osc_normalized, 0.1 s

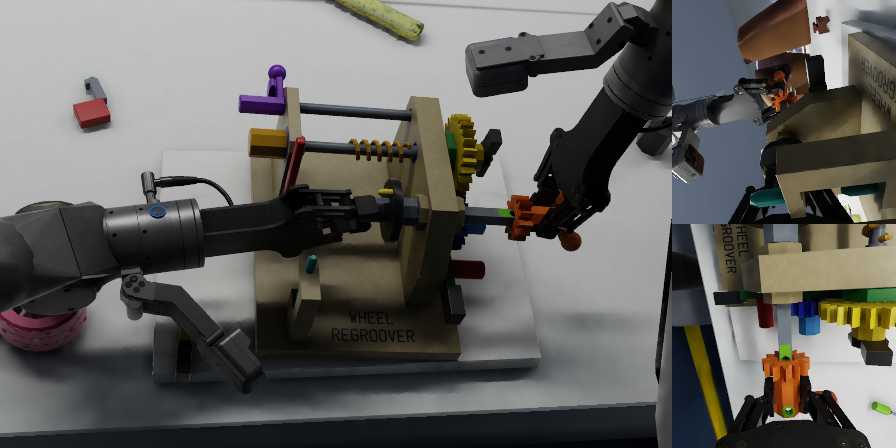R 438 -163 123, -16 19 -97, 98 -6 -17, 23. L 442 1 116, 12 -99 5, 16 -3 -99, 21. Camera 2 203 750, 55 -23 -81, -12 -97 19

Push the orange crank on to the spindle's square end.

[0.002, 0.029, 0.000, 0.000, 0.000, 0.000, 1.00, 0.000, 0.000, 0.000, -0.004, 0.059, 0.002, 1.00]
